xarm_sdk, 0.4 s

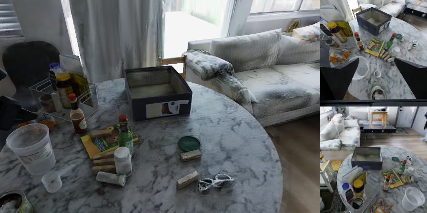R 360 -16 271, 73 1 -69, 5 -100 4, 86. Camera 225 -527 568, 67 47 -57, 58 -81 1
arm.set_servo_cartesian([359.8, -16.2, 270.8, 176.5, -46.6, 5.4])
arm.set_gripper_position(850)

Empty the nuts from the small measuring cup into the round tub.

arm.set_servo_cartesian([339.6, -60.6, 123.5, 178.0, -37.1, 15.4])
